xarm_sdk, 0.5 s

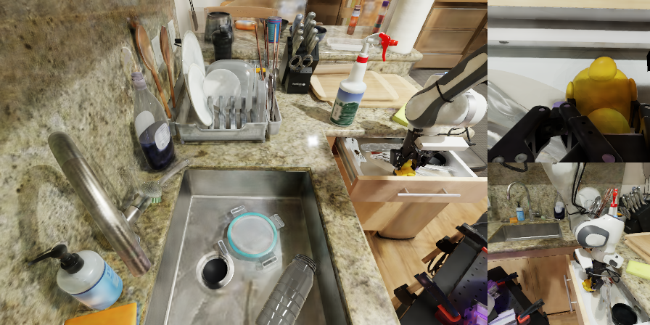R 422 -219 58, -16 12 -98, 59 80 0, 49. Camera 281 604 673, 58 -43 -69, -58 -81 1
arm.set_servo_cartesian([422.2, -219.3, 57.8, -179.8, -11.6, 143.5])
arm.set_gripper_position(476)

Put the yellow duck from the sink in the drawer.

arm.set_servo_cartesian([420.0, -218.8, 57.2, -179.7, -11.6, 143.4])
arm.set_gripper_position(87)
